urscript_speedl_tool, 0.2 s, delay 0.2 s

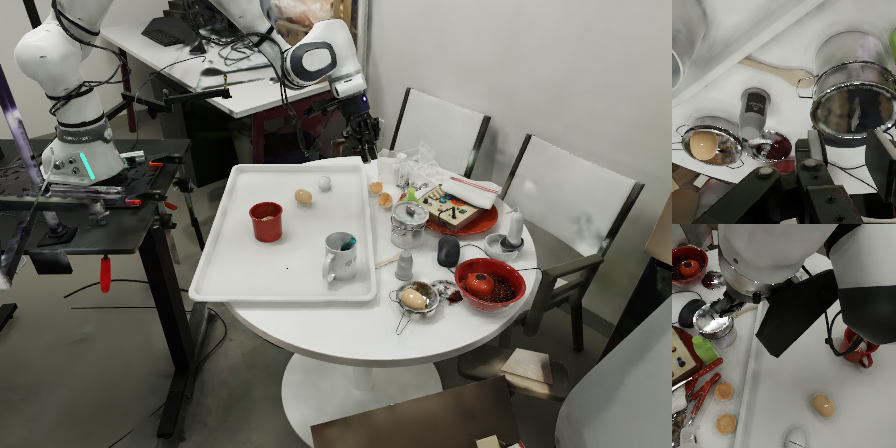R 88 589 1110, 31 90 -31, 64 5 77, 28. Camera 828, 0 59 81, 100 0 0

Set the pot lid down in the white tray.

speedl(in_tool([-0.043, 0.042, 0.103, 0.03, -0.08, 0.13]), a=5)
rq_move(173)
